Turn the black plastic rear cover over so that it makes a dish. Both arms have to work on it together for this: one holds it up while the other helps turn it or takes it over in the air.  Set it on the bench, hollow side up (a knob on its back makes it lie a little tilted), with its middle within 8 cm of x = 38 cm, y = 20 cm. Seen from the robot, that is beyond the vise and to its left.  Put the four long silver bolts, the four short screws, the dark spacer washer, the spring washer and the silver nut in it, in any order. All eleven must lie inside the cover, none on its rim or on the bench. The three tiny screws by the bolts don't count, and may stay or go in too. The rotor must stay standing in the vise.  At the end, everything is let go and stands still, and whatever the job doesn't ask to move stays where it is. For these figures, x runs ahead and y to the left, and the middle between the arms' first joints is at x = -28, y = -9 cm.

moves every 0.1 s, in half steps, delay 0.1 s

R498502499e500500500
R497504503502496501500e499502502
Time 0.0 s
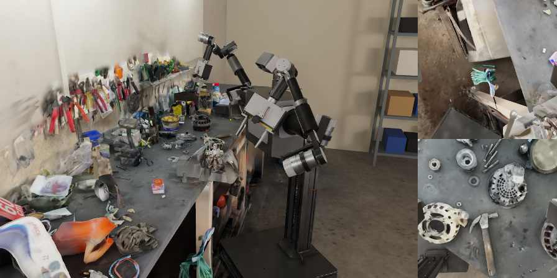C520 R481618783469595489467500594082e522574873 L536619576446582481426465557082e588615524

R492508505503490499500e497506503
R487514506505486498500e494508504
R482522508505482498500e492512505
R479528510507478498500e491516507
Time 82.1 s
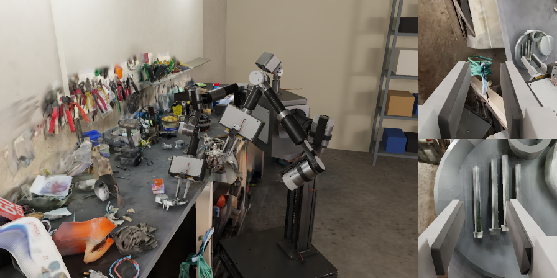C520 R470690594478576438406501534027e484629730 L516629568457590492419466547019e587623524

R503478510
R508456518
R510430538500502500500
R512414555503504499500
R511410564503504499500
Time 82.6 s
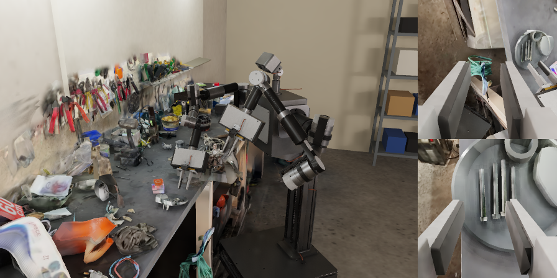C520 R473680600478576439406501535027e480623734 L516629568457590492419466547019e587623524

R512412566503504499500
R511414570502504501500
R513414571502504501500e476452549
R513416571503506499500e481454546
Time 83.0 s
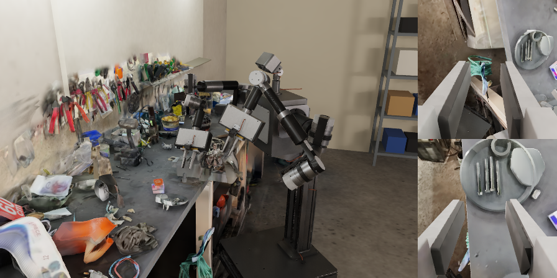C520 R476662614477578442407501538027e473611744 L516629568457590492419466547019e587623524

R515416569503506499500
R513414571503504499500
R513414569503504499500
R513414571503506499500
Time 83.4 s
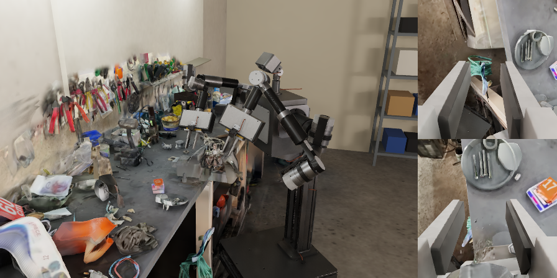C520 R479645629476580445409501541027e470601754 L516629568457590492419466547019e587623524

R515416569
R507450539
R498484510
hold
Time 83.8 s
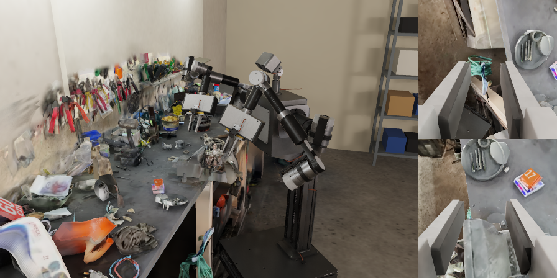C520 R482632640476581446410502543027e469592762 L516629568457590492419466547019e587623524

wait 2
R497508508503502499500e501494503
R490534533507506498500e496486522
R477570568513512494500e491478548
R464602606521520490500e487470570
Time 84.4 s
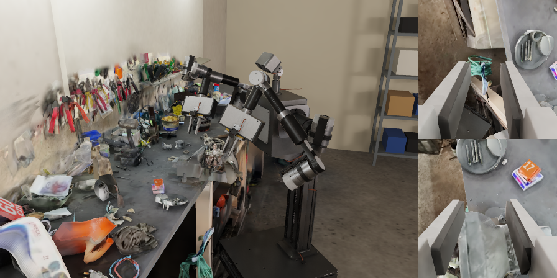C520 R481638644476583450411502546027e469590765 L516629568457590492419466547019e587623524

R454624643524526487500e489464590
R457636678526534482500e491460605
R460640709530542477500e499460613
R475630721529548472500e506462613
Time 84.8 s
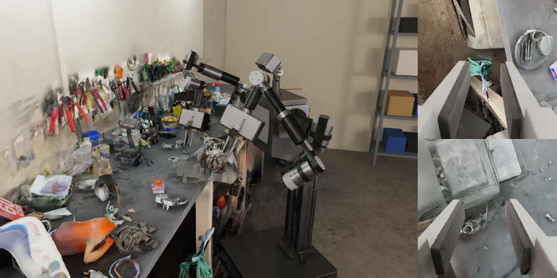C520 R473664677478593471423502564027e467583784 L516629568457590492419466547019e587623524

R493616723528552470500e513466611
R510596708524552470500e516472602
R523574677518548475500e519478588
R526550633513536481500e517484566
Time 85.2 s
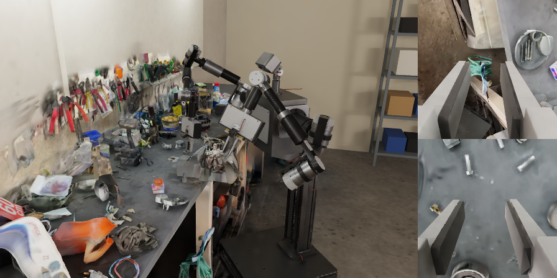C520 R474688720494600494453502588027e469577804 L516629568457590492419466547019e587623524

R519526577509522488500e512492538
R507508528504510495500e503498514
R501502504
hold
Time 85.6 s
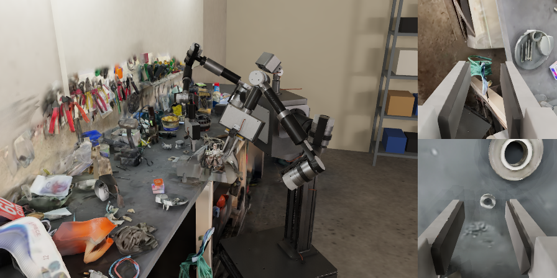C520 R477693735500600500466500594027e471575812 L516629568457590492419466547019e587623524

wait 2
R503504503
R504508506500498500500
R502504505
R501506503
R500508500
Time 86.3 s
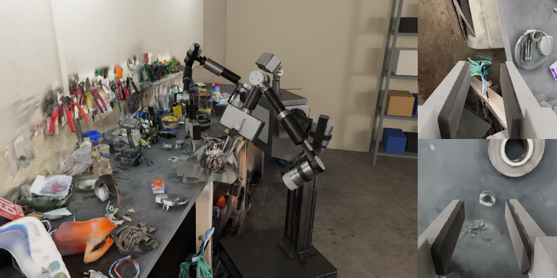C520 R477693735501600500466500594027e471575813 L516629568457590492419466547019e587623524

R500510500
R500510500
R500508500
R500506500
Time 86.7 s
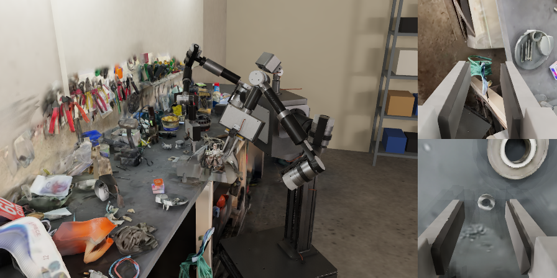C520 R477695735501600500466500594027e471576812 L516629568457590492419466547019e587623524

R500506500
R500506500
R500506500
R500506500
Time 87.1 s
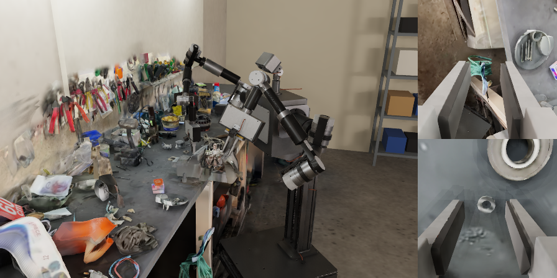C520 R477696735501600500465500594027e470577812 L516629568457590492419466547019e587623524

R500506500
R500504500
R500504500
R500506500
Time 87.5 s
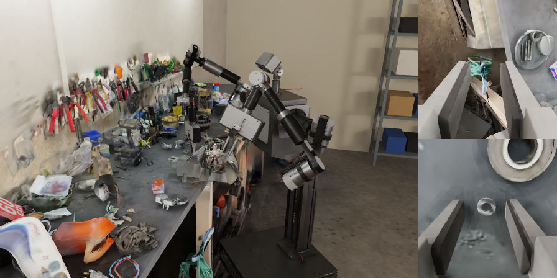C520 R477697735501600500465500594027e470577811 L516629568457590492419466547019e587623524

R500506500e504492495
R502504501e504492495
R499504502
R499504502
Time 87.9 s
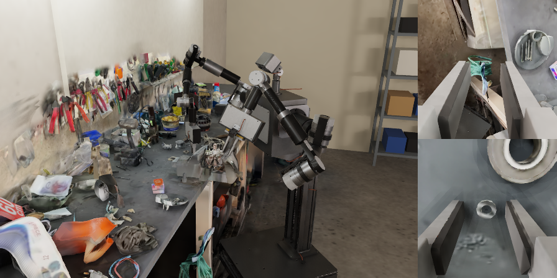C520 R478698735501600500466500594027e470577810 L516629568457590492419466547019e587623524

hold
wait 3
R500502500500500500473
R500502500500500500473
R502498501500500500488
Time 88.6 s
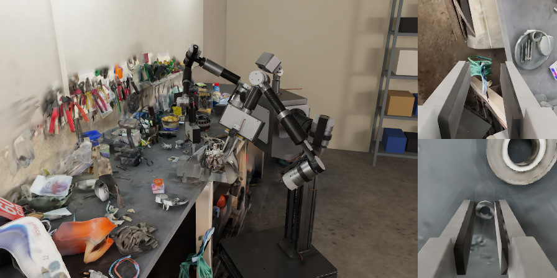C520 R477698735501600500466500594012e470576811 L516629568457590492419466547019e587623524

R500494500500500500488
R500498500500500500488
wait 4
R500478500
R500456500
R494428483494490506490
R489408466489482513490
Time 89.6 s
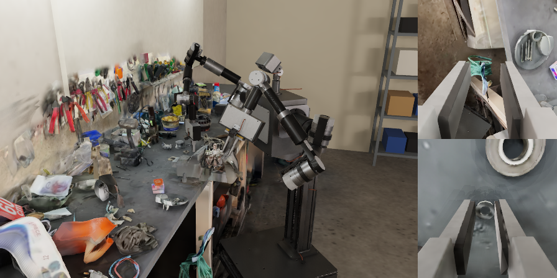C520 R477692735500600499464501593012e472574812 L516629568457590492419466547019e587623524

R484410445486480514490
R480420431488480515490
R478430420488482515490
R478434413486480514490
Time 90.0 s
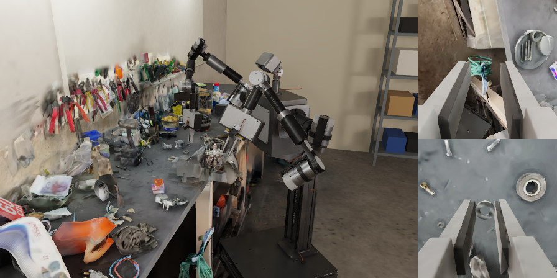C520 R474675723491599490451504587012e477568813 L516629568457590492419466547019e587623524

R478438413489480513490
R479440411489480513490
R477442411488480515490
R477442411488480515490
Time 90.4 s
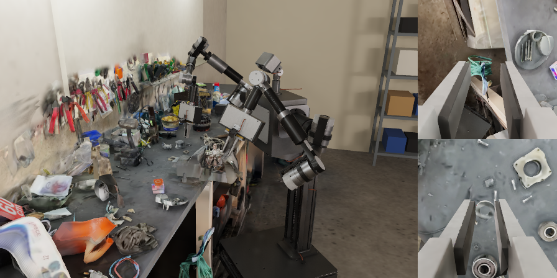C520 R469662705484596480438506578012e478565805 L516629568457590492419466547019e587623524

R479442411489480513490
R479440411489480513490
R479440411489482513490
R479442411489482513490
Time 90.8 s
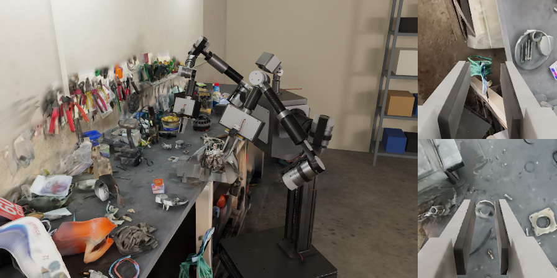C520 R464649686477592469427505568013e479564797 L516629568457590492419466547019e587623524

R479442411486480514490
R479442411486480514490
R479442411489480513490
R481442412489480513490
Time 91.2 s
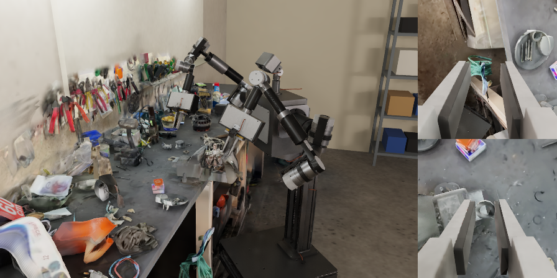C520 R459636667474586456417503556013e479565789 L516629568457590492419466547019e587623524

R489468449494490506490
R498494487
hold
hold
